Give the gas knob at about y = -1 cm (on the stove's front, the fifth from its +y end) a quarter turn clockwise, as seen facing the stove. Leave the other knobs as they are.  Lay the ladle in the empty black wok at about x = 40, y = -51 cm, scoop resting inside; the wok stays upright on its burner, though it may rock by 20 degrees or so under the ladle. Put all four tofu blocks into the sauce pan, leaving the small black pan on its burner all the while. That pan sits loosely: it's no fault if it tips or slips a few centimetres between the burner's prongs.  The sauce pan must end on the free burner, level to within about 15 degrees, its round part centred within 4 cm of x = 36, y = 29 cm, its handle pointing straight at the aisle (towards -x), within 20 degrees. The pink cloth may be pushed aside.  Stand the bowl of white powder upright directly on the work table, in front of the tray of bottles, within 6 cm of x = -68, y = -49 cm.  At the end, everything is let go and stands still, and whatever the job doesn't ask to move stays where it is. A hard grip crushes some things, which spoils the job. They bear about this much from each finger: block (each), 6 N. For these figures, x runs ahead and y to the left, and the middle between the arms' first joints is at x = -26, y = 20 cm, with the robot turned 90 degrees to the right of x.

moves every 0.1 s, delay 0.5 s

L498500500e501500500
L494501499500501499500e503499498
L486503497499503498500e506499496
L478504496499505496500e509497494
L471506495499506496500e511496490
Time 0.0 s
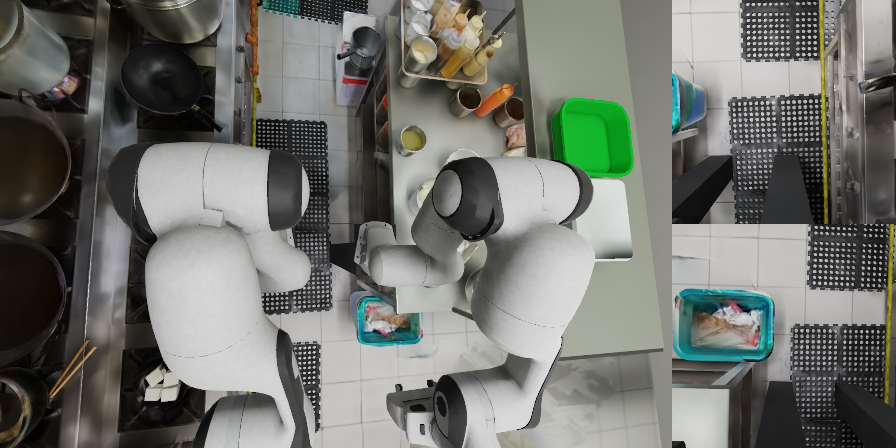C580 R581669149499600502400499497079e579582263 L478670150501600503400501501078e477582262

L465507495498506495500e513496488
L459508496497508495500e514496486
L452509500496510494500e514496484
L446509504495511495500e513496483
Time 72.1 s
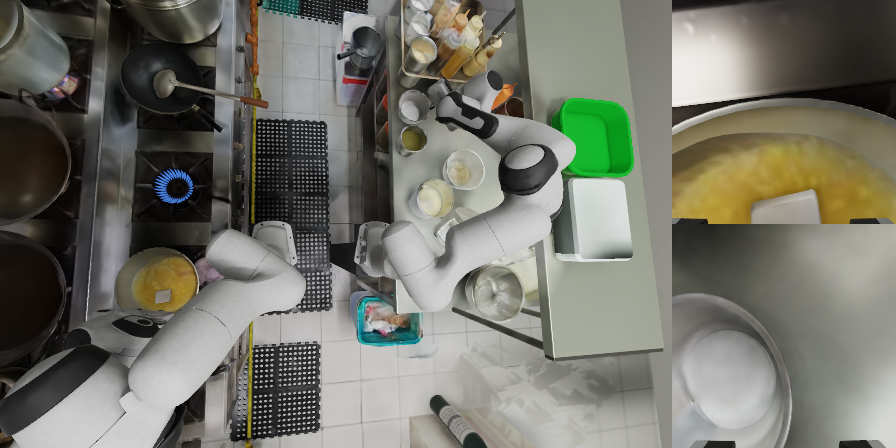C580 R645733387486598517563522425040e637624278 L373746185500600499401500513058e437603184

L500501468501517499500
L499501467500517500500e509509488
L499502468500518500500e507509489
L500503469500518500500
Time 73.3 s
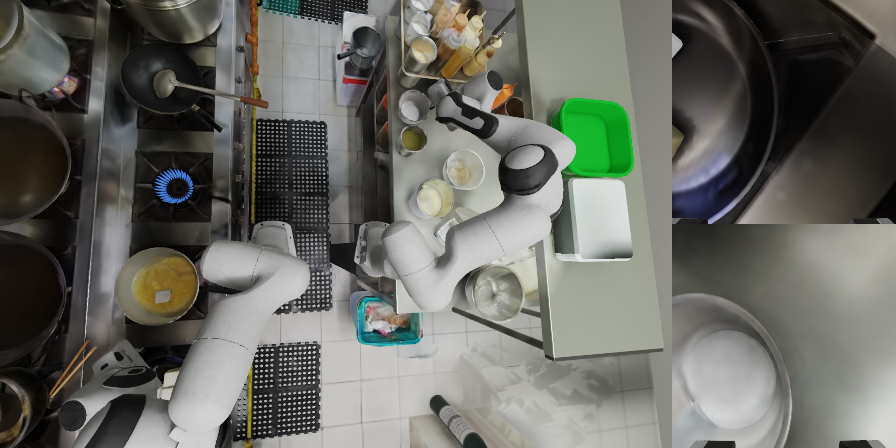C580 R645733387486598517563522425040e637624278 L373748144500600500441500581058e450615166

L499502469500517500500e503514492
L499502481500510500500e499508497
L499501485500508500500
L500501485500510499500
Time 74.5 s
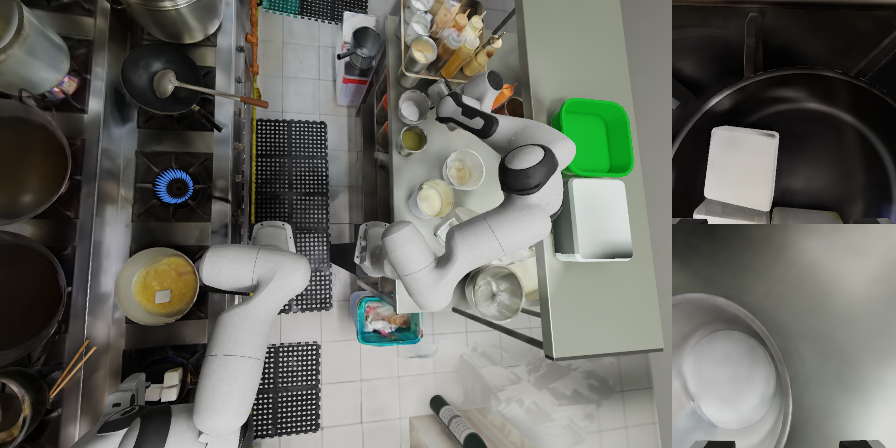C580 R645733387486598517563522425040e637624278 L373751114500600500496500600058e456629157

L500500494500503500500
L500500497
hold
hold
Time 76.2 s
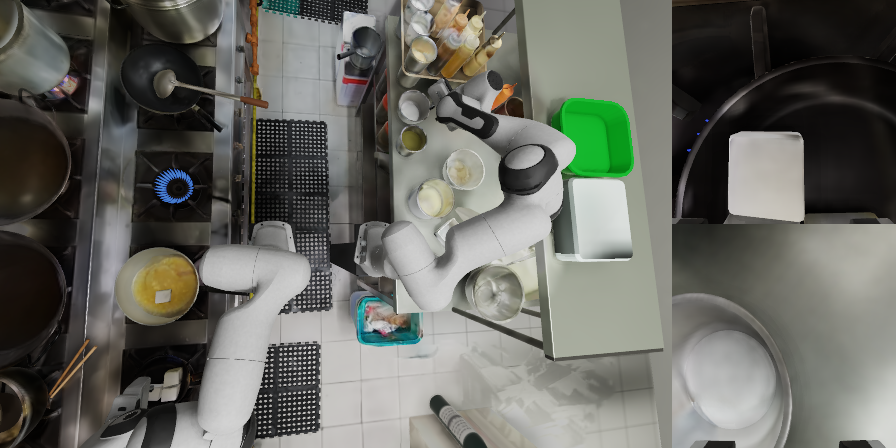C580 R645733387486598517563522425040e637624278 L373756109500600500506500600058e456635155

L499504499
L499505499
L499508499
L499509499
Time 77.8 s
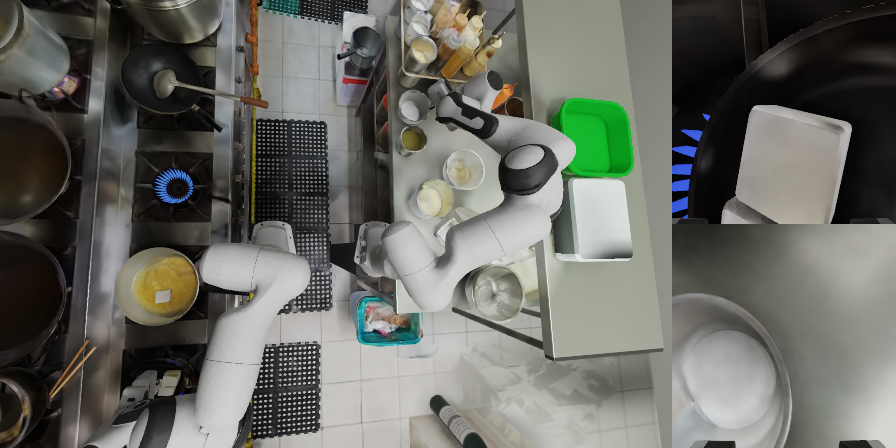C580 R645733387486598517563522425040e637624278 L372766109500600500506500600052e453643154

hold
L500489500
L500479500
L501463501
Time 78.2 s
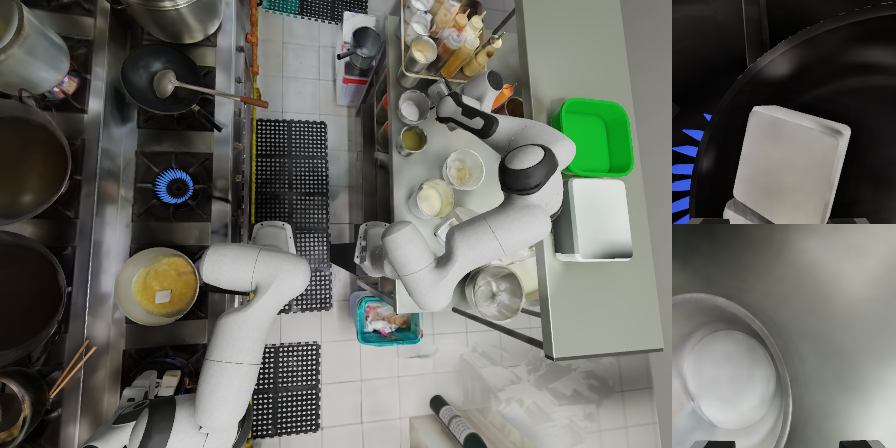C580 R645733387486598517563522425040e637624278 L372766109500600500506500600040e453643154

L502458502
L502458502
L502461502
L501479502
L501494501
L501504501
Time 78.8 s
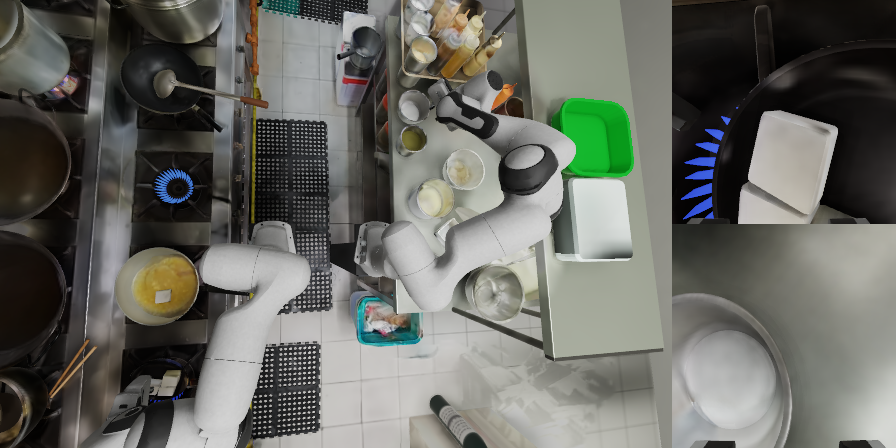C580 R645733387486598517563522425040e637624278 L371756108500600499506501600040e454636155

L500503500
hold
hold
hold
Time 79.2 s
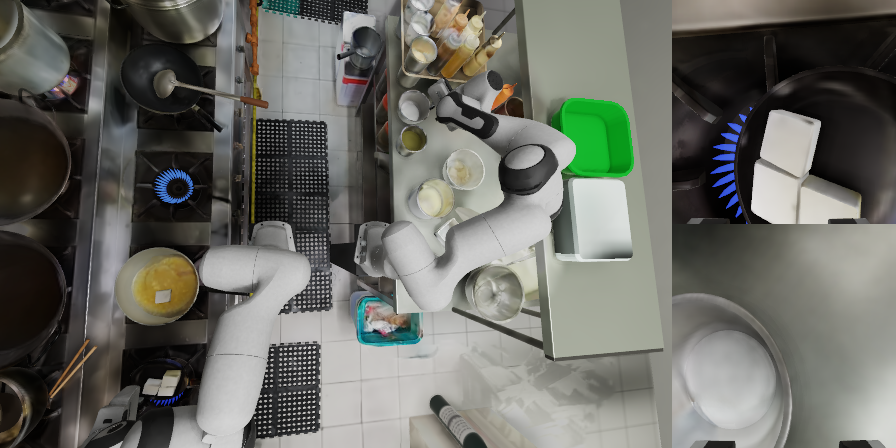C580 R645733387486598517563522425040e637624278 L372743109500600499506501600040e457627157

hold
L502497503500495500500
L504494506500489500500
L506491510500485500500
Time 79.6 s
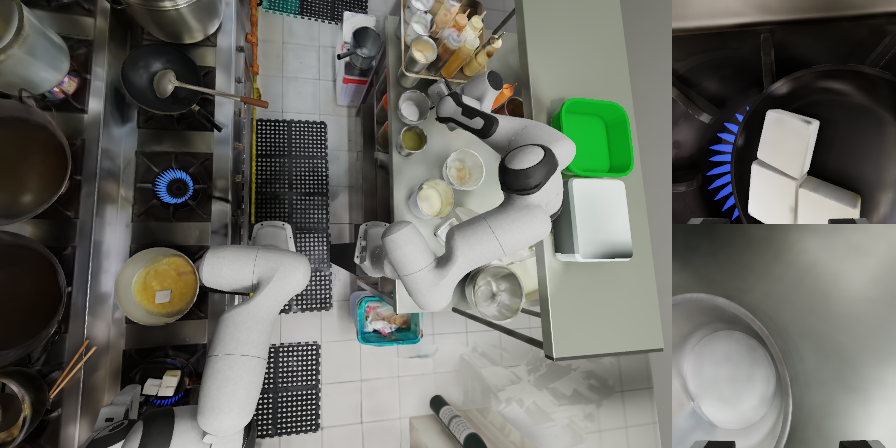C580 R645733387486598517563522425040e637624278 L372744109500600500506500600040e458627157

L507489512500483500500
L507490512500482500500
L507490512500483500500
L507490511500483500500
L507490512500483500500
L507490511500483500500
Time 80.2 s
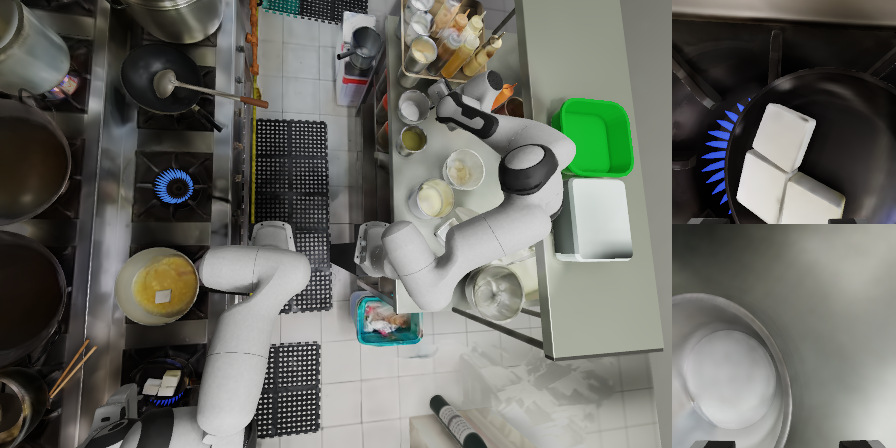C580 R645733387486598517563522425040e637624278 L373741111500600500489500599040e458624158

L507491512500483501500
L507491511499483501500
L507491511499482500500
L507490511500482500500
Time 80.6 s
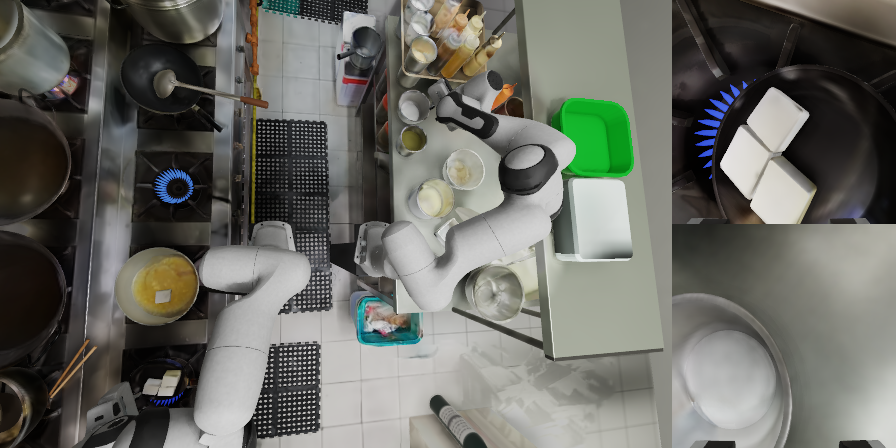C580 R645733387486598517563522425040e637624278 L376737116500600500464500593040e459617161

L506489511500483500500
L507490512500483500500e496482516
L507491512500483500500e496483516
L505491510500485500500
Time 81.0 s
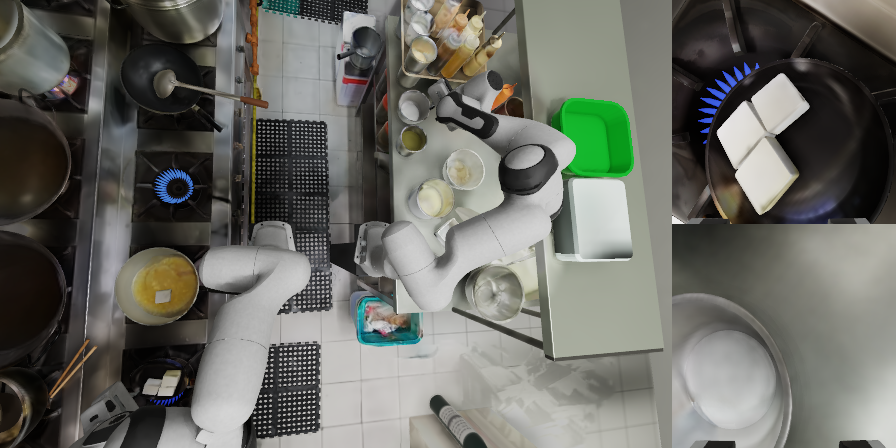C580 R645733387486598517563522425040e637624278 L378733120500600500441500581040e460611165

L505492509499486500500
L504496504499492500500
L502499502
hold
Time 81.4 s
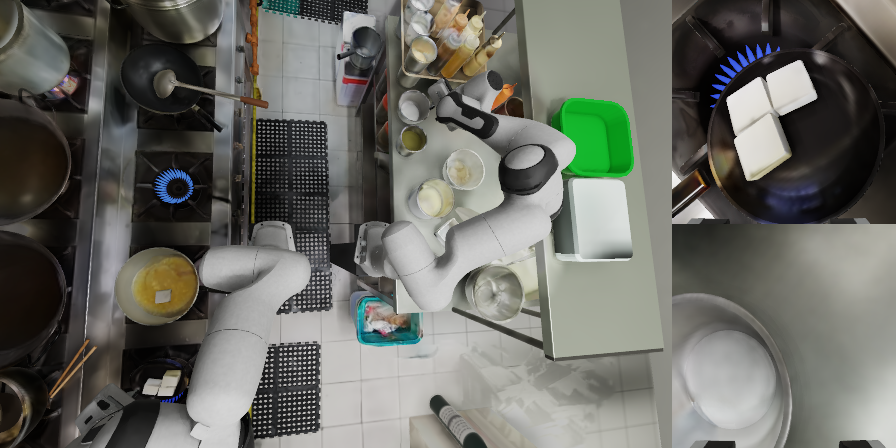C580 R645733387486598517563522425040e637624278 L381729124500600500422500563040e460605170

hold
hold
hold
hold
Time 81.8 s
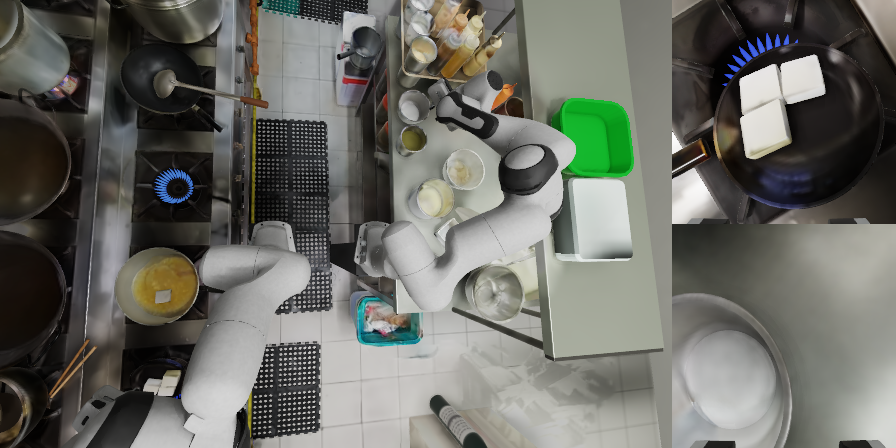C580 R645733387486598517563522425040e637624278 L383727127500600500414500551040e459601174

hold
hold
L500512496504497500524
L501524492507493500524
L502534487508492500513
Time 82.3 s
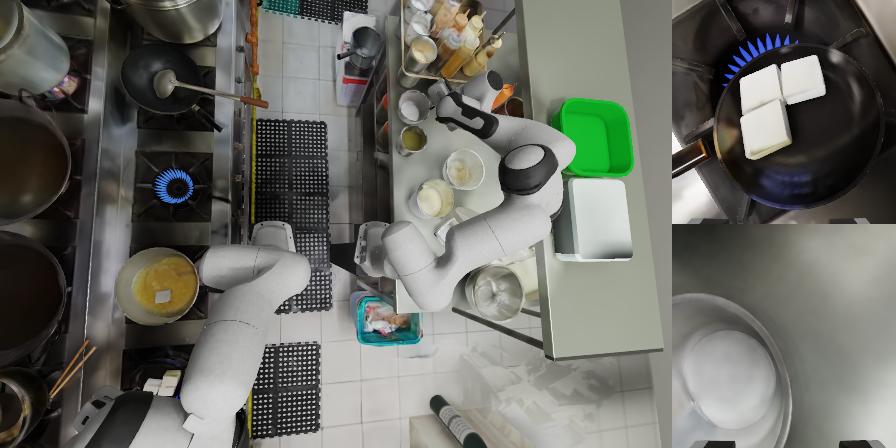C580 R645733387486598517563522425040e637624278 L383727127500600500414500551040e459601174

L501532487507492500500
L499516493504495499500
L499513494504496499500
L500514494505496499500
L502519492505495500500
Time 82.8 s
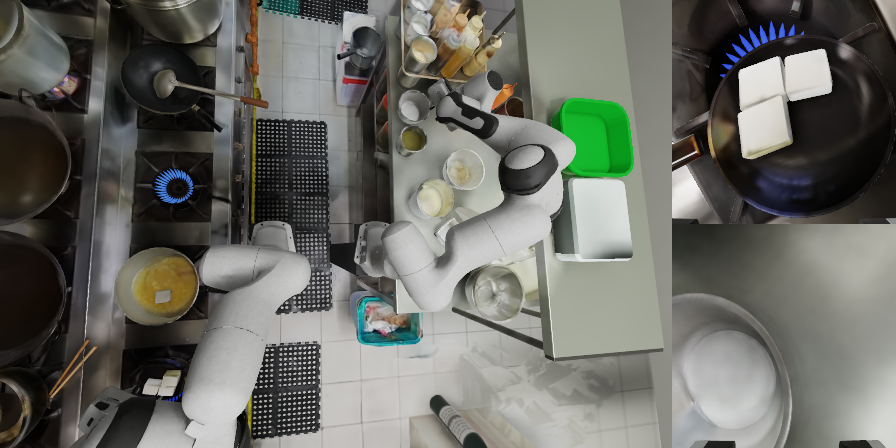C580 R645733387486598517563522425040e637624278 L383734125500600506411497545065e459606170

L501514494503497500500
L500507497502498500500
L499505497503498500500
L500508496503497500500
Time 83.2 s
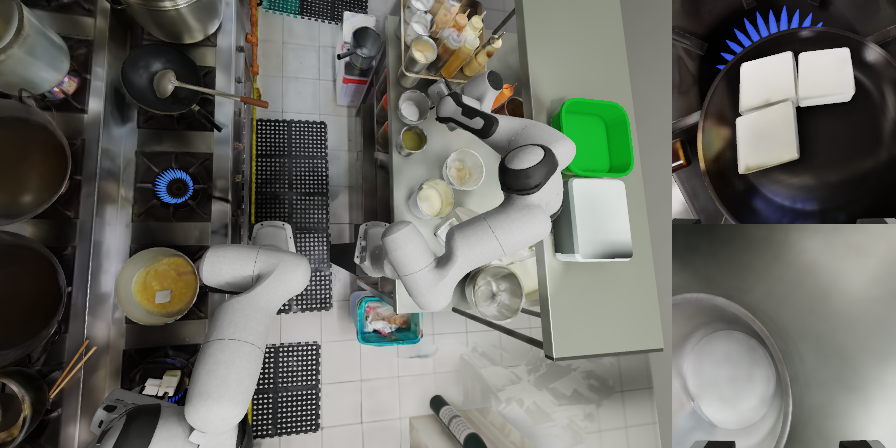C580 R645733387486598517563522425040e637624278 L383742122500599513407495537063e458614164

L501508496502498500500
L501505497502498500500
L500505498
L500506497502498500500
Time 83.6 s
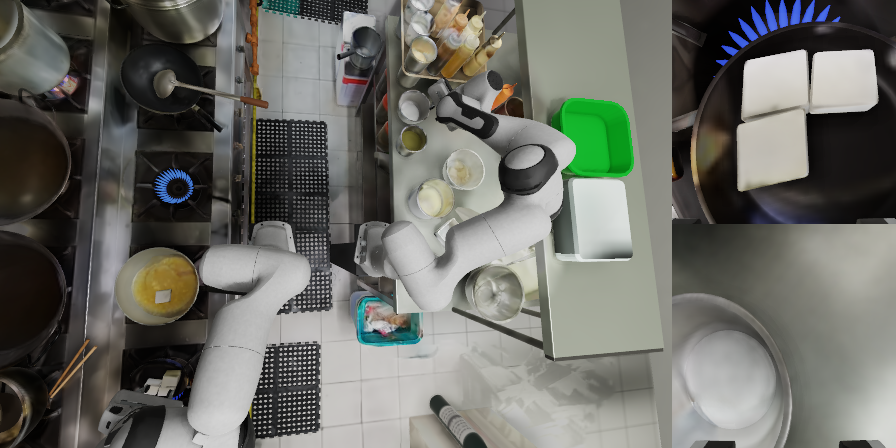C580 R645733387486598517563522425040e637624278 L384748120499598518406493532063e458620160

L500504498
hold
hold
hold
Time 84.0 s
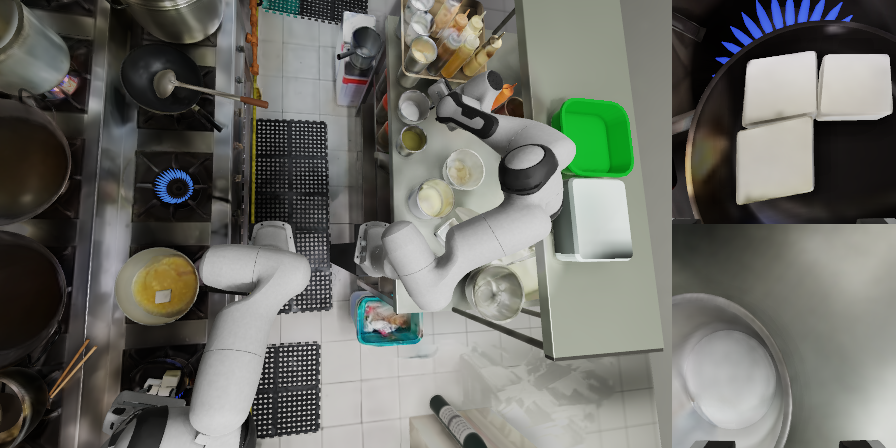C580 R645733387486598517563522425040e637624278 L384751119498598521405492529063e458623159

hold
L500510498
L499521497
L498521497
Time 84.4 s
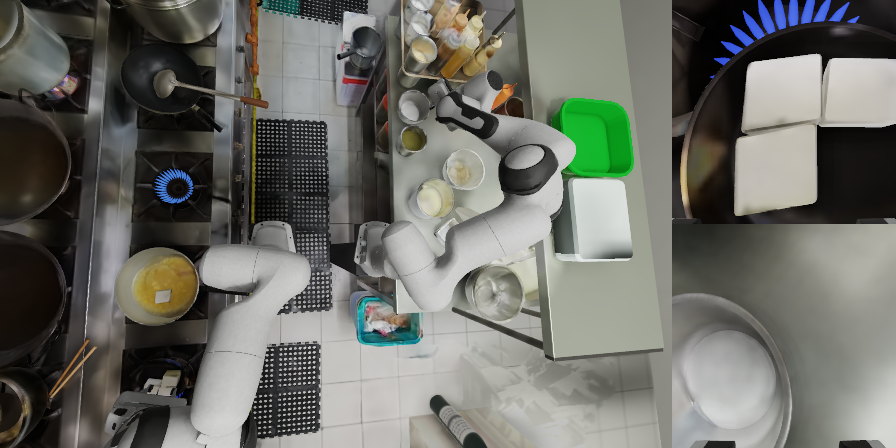C580 R645733387486598517563522425040e637624278 L384753118498597522404492527063e457625158

L497518498
L499512498
L499515499
L499516500
L499509499
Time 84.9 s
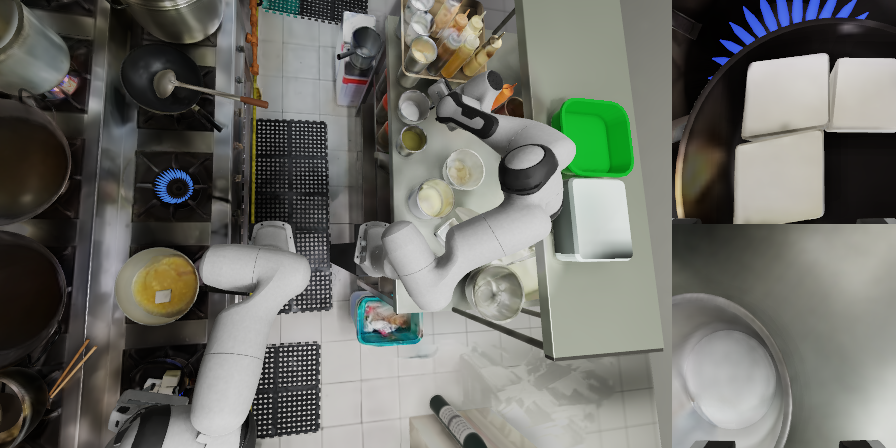C580 R645733387486598517563522425040e637624278 L384757118498597523404492527063e457628157

L499505499
L499506500
L499509502
L499510501
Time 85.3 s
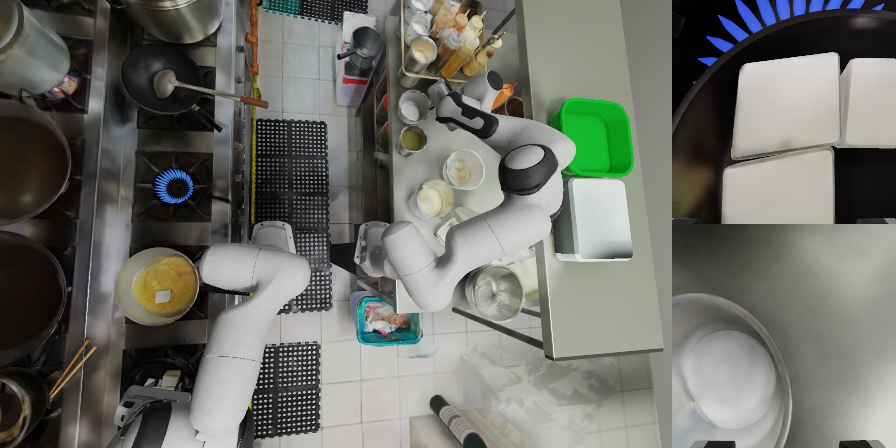C580 R645733387486598517563522425040e637624278 L383764118498597523404492527063e455633156

L500508500
L500506500
L499503500
L499502500
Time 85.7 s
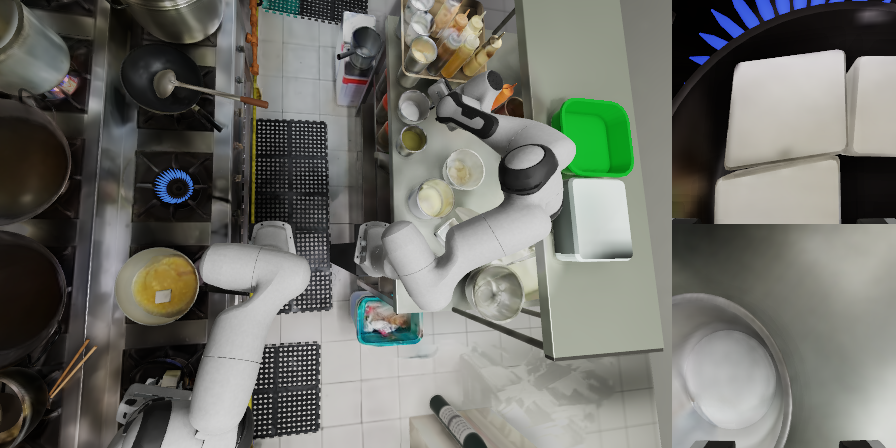C580 R645733387486598517563522425040e637624278 L383766118498597523404492527063e454635155

hold
hold
hold
L499501500500499500486
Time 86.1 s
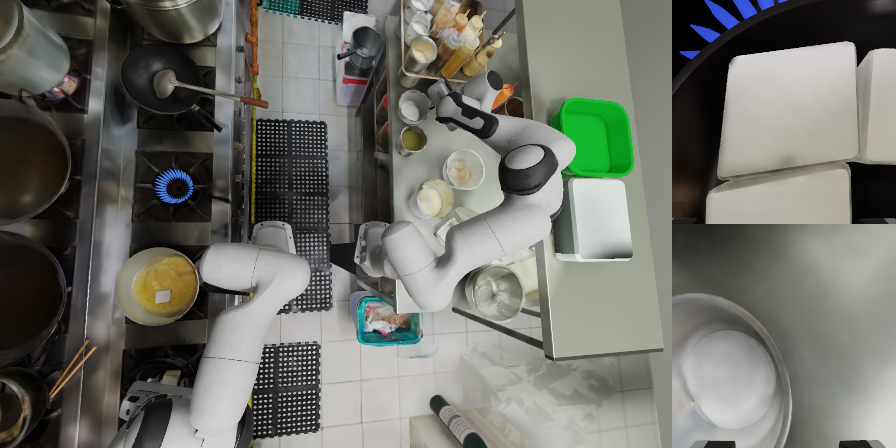C580 R645733387486598517563522425040e637624278 L383768118498597523404492527063e454637155

L499501500500499500486
hold
hold
hold
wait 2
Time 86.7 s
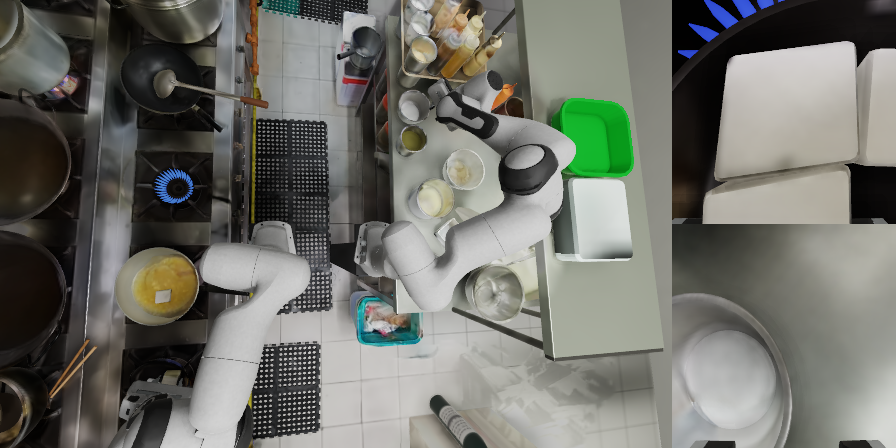C580 R645733387486598517563522425040e637624278 L383768118498597522404492527050e454637155

L501488497
L501476495499500500500
L502458494493501499500
L503449497488501498500
L502451501485500498500
L502458501485500498500
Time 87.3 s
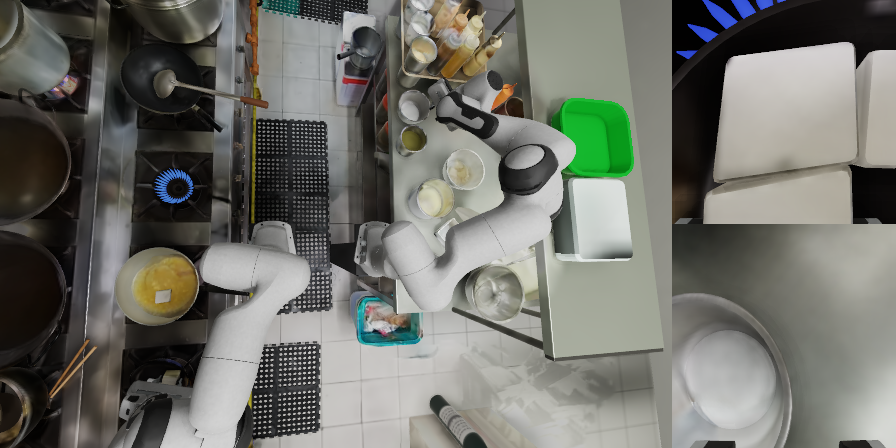C580 R645733387486598517563522425040e637624278 L383768118498597522404492527049e454635155

L503479500491500499500
L503495501
L502504501
L501502499
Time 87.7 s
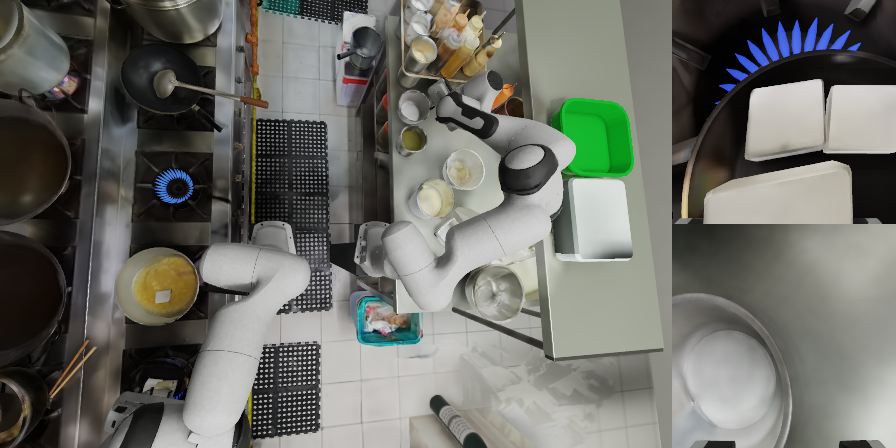C580 R645733387486598517563522425040e637624278 L382749115499600508404497528049e454622160

L500498500
hold
hold
hold
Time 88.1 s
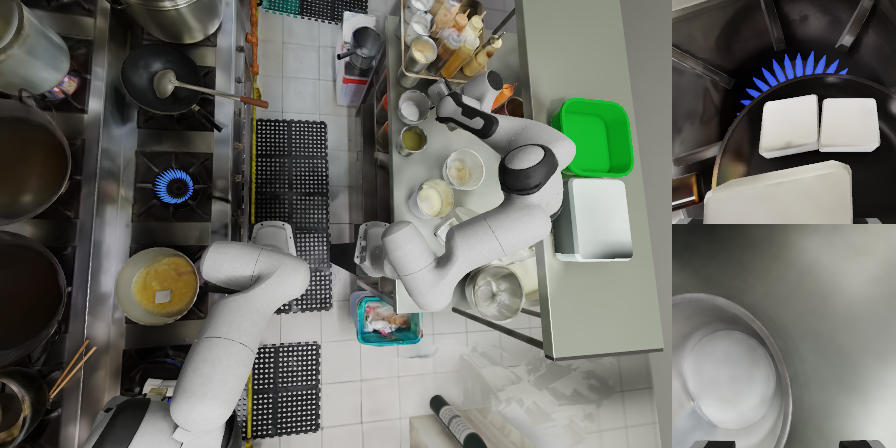C580 R645733387486598517563522425040e637624278 L383744115500600500404500528049e453614165

hold
hold
hold
hold
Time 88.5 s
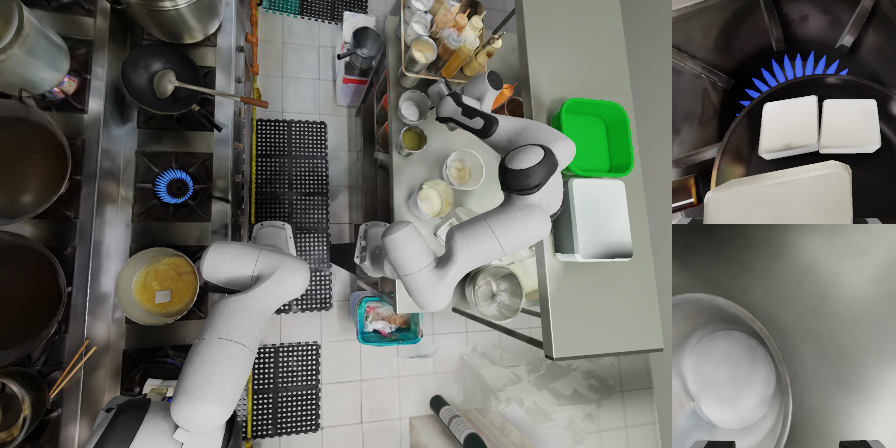C580 R645733387486598517563522425040e637624278 L383744115500600500404500528049e453614165

hold
L499500512
L498500525500498500500
L496500534500497500500
L496499534499497500500
L497500531499497500500
L498500532
L497500532500497500500
L496500532500497500500
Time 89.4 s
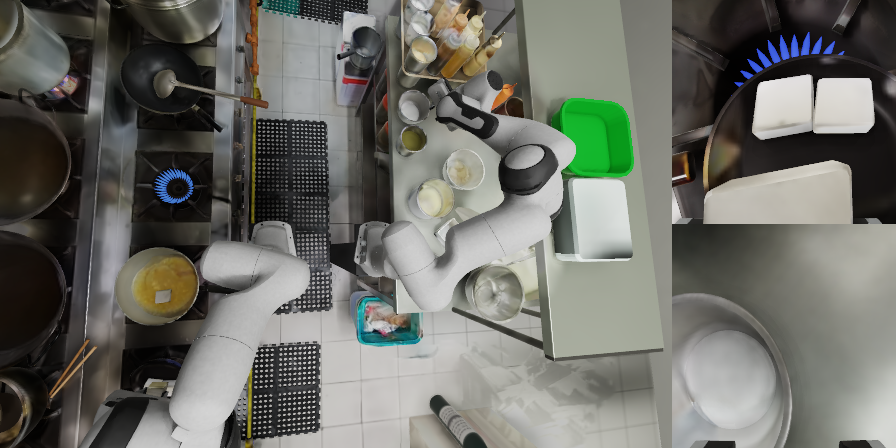C580 R645733387486598517563522425040e637624278 L382744122500600501404500527049e453612167

L497500533499497500500
L497500533499497500500
L497500532499497500500
L496500531499497500500
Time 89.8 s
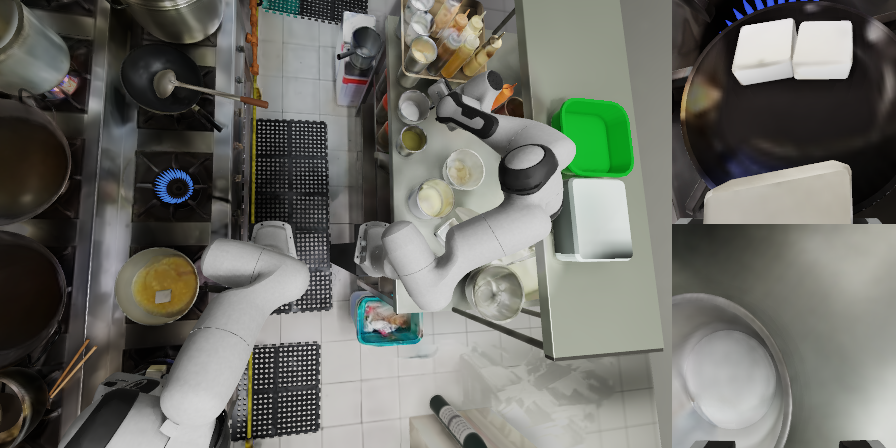C580 R645733387486598517563522425040e637624278 L381744136500600501403500524049e450608171

L496501532499497501500
L497500533500497501500
L497500532500497500500
L497499531e487493518
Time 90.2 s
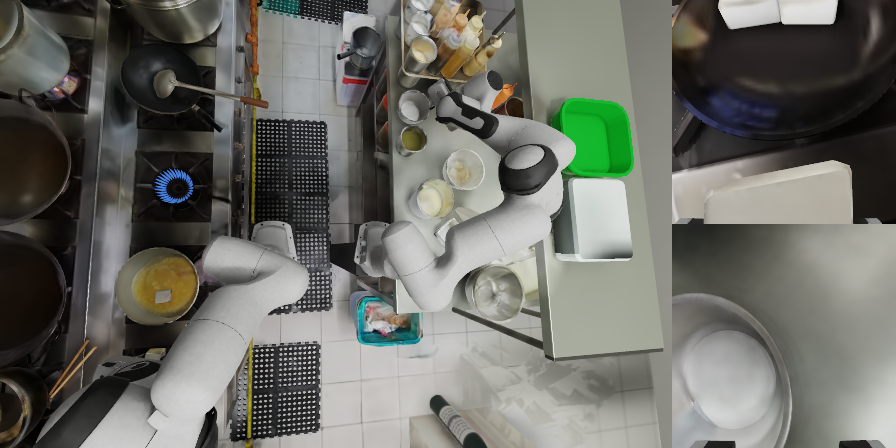C580 R645733387486598517563522425040e637624278 L380744150501600501402500519049e446604176

L496500532499498500500e485493520
L496500534499497500500
L496500532499496500500
L496500531499497501500
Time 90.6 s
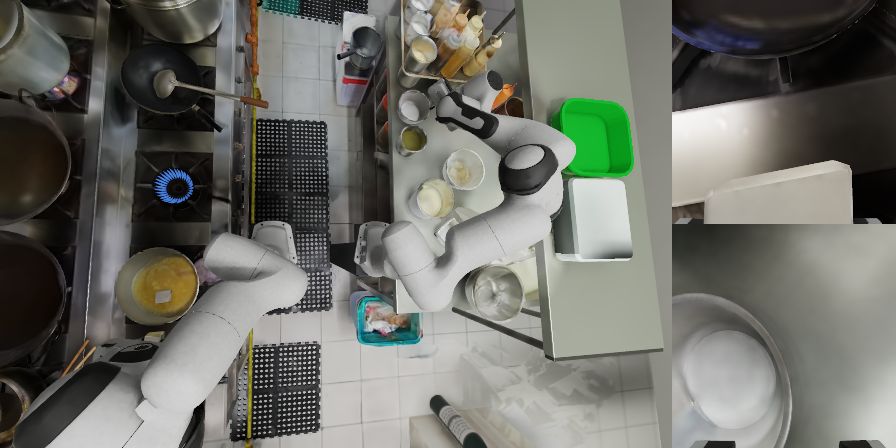C580 R645733387486598517563522425040e637624278 L379744164500600501401500515049e443601182

L497500532500497501500
L497500532500497500500
L496500531500497500500
L495499532499497500500
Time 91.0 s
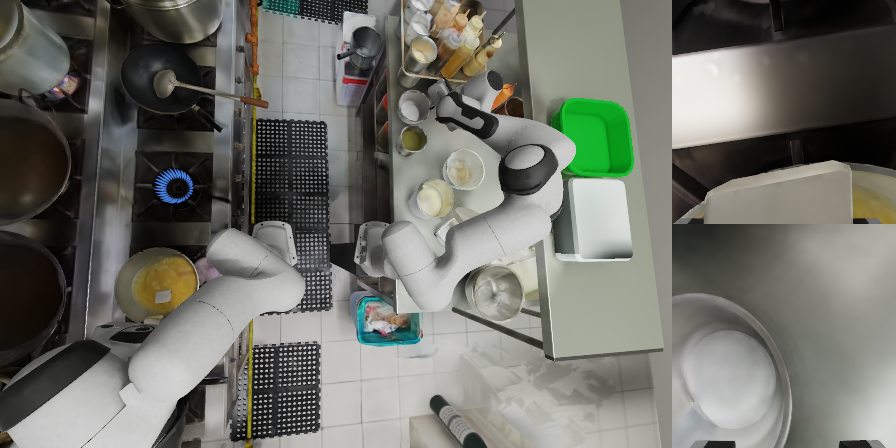C580 R645733387486598517563522425040e637624278 L377744178501600500401501512049e438599189

L496500533
L497500532499497500500
L496500531500497501500
L497500532500497501500
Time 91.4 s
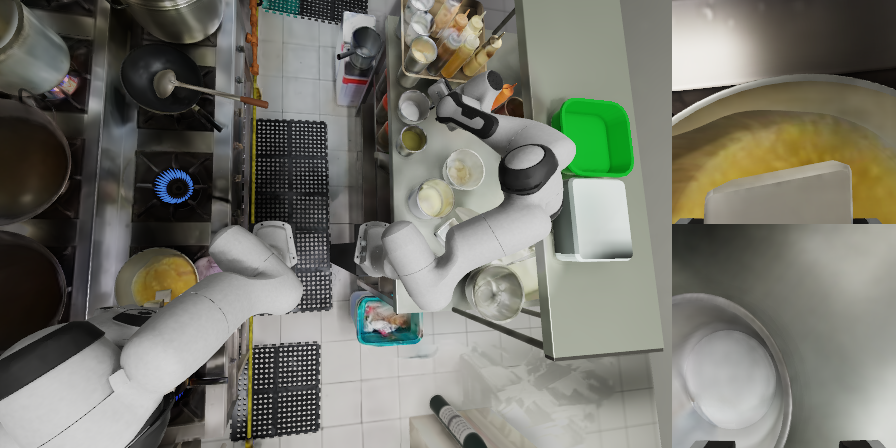C580 R645733387486598517563522425040e637624278 L376744191500600501400500508049e434598195

L496504531500497501500
L496509530499497500500
L496520524
L496528518
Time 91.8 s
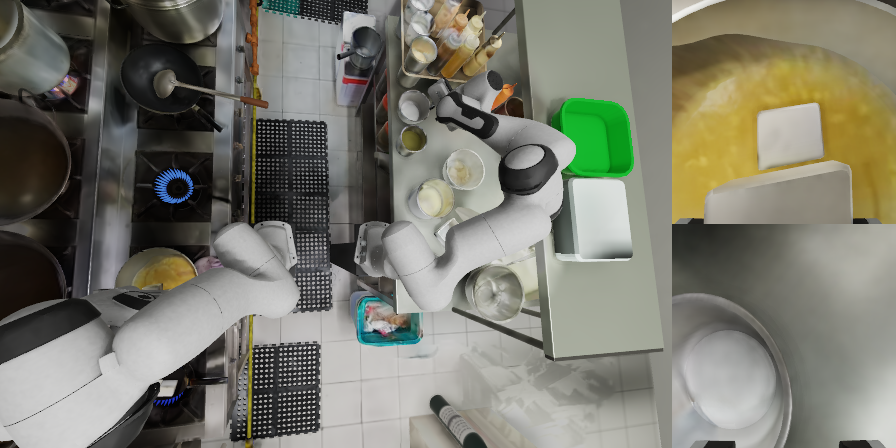C580 R645733387486598517563522425040e637624278 L375744205501600500400501504049e430597202

L497520507
L498517502
L498515499
L498521501
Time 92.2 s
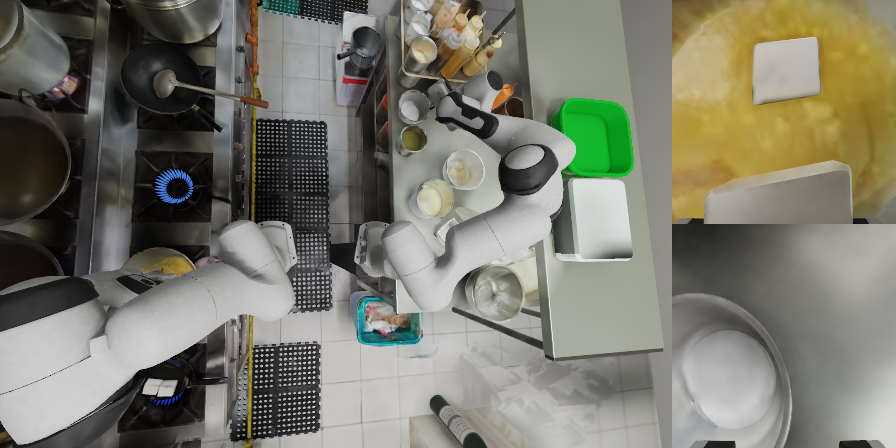C580 R645733387486598517563522425040e637624278 L374746218501600500400501500049e426598208

L498517502
L497511499
L498508498
L499511500
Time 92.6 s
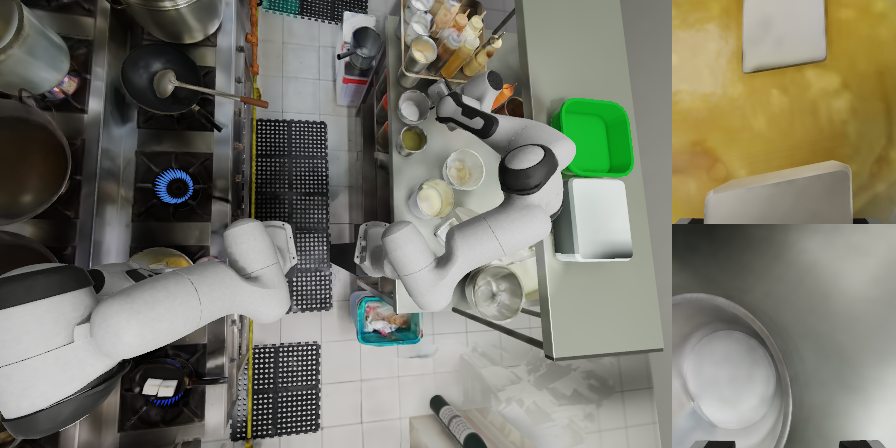C580 R645733387486598517563522425040e637624278 L373754222501600500400501500049e418604212

L499511501
L498509500
L498508500
L498508500
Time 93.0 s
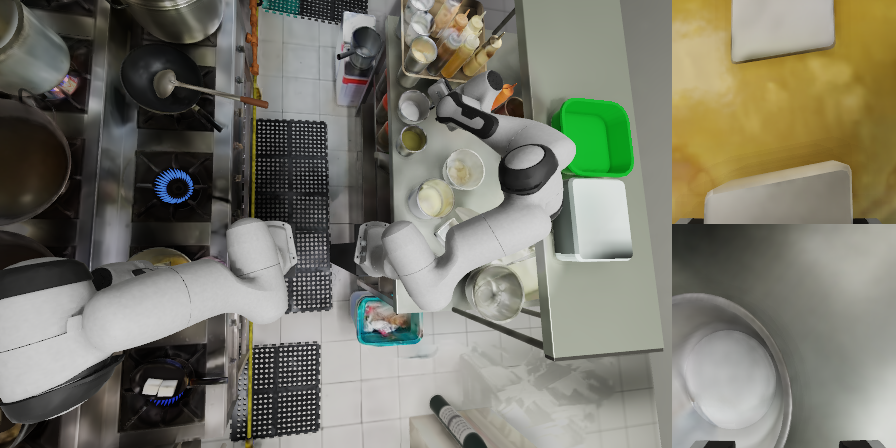C580 R645733387486598517563522425040e637624278 L373759222501600500400501500049e414609213

L499506500
L499503500
hold
hold
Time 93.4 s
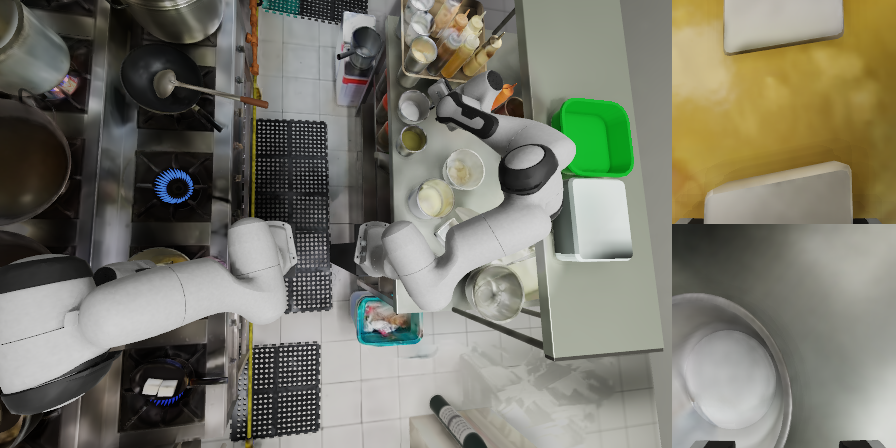C580 R645733387486598517563522425040e637624278 L373763222501600500400501500049e411612214

hold
hold
hold
hold
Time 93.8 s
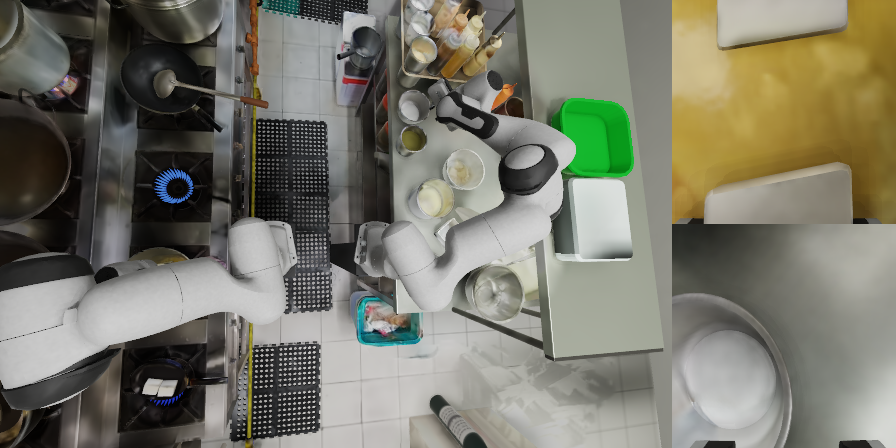C580 R645733387486598517563522425040e637624278 L373765222501600500400501500049e410613215

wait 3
L500500500500499500509
L500500500500499500509
L500500500500500500505
hold
hold
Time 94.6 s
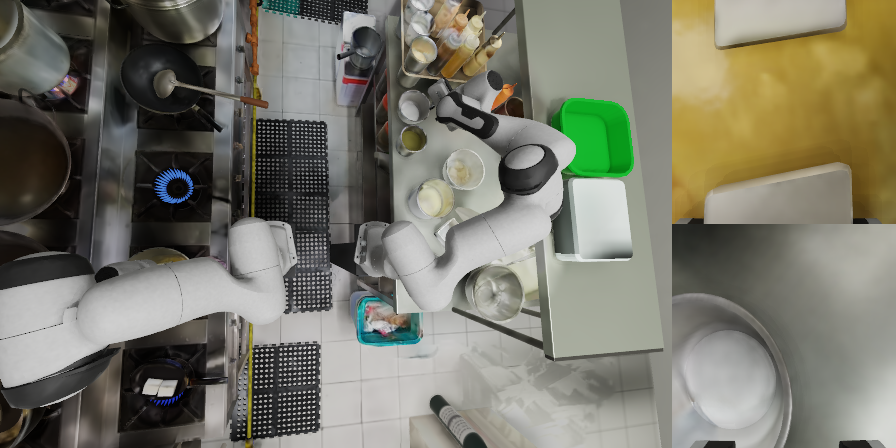C580 R645733387486598517563522425040e637624278 L373765222500600500400500500049e410613215

hold
L500483496
L500465493
L501452482500503500500
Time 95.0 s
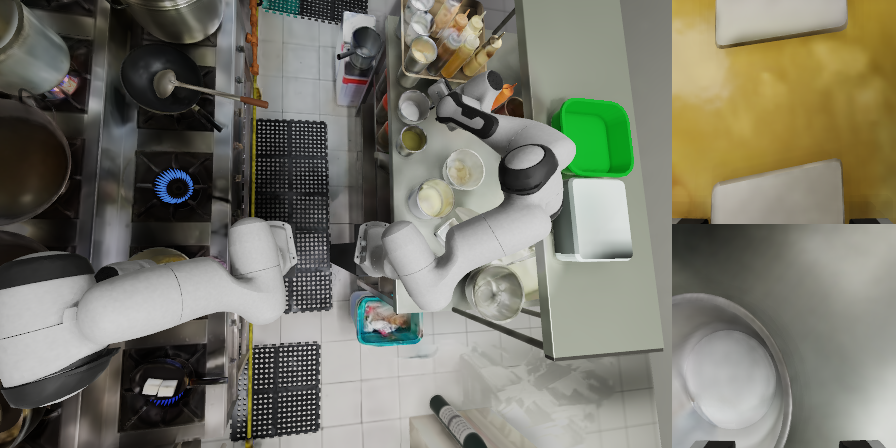C580 R645733387486598517563522425040e637624278 L373765222500600500400500499057e410613215

L502454475501506500500
L501475472502510500500
L500490471502513501500
L498500470501515501500
L497501469501515502500
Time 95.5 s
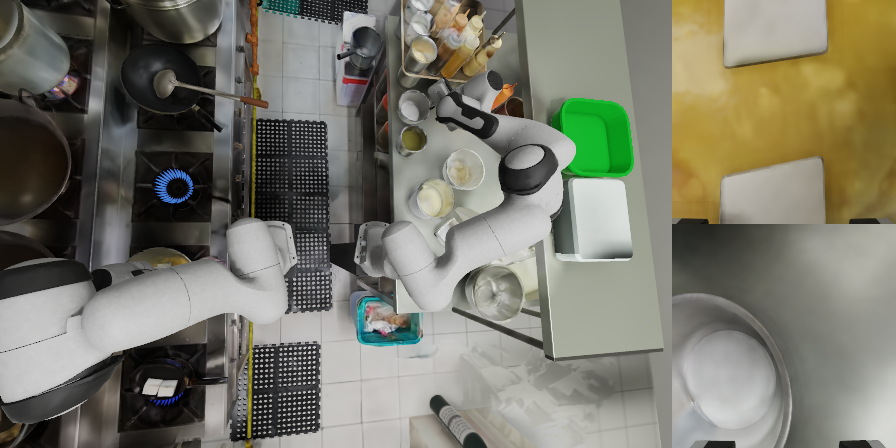C580 R645733387486598517563522425040e637624278 L372753219499600499400499501057e417606210

L497500467502515502500
L498500467502515502500
L498500467502515501500
L497500468501516501500
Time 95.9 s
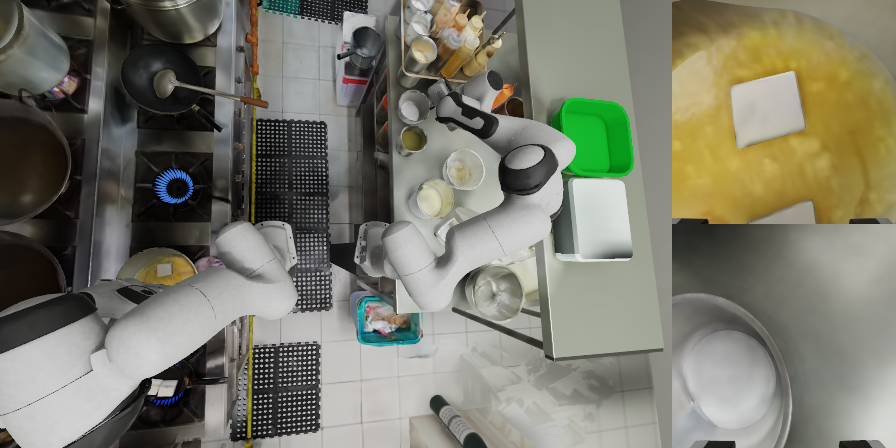C580 R645733387486598517563522425040e637624278 L372746208498600501401498517057e427600201

L497500469501516501500
L497500468502515502500
L497500467502515502500
L498500467502515501500
